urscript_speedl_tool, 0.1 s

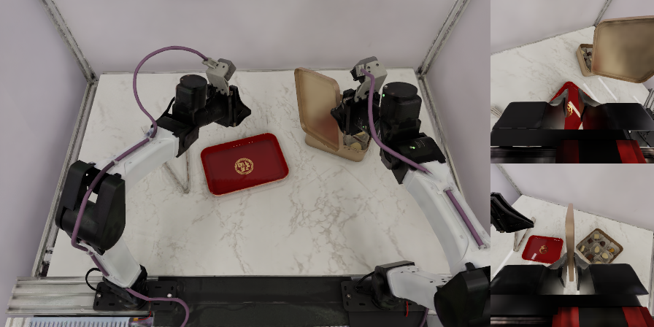R 197 675 532, -42 34 84, 90 6 43, 13. L -25 751 599, 66 35 66, 75 -30 -59, 22. Camera 955, -2 86 50, 100 3 0

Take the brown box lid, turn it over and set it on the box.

speedl(in_tool([0.022, 0.018, 0.011, -0.31, -0.12, -0.59]), a=5) # right
rq_move(255) # right
speedl(in_tool([0.006, 0.007, -0.014, -0.03, 0.02, 0.02]), a=5) # left
rq_move(190) # left
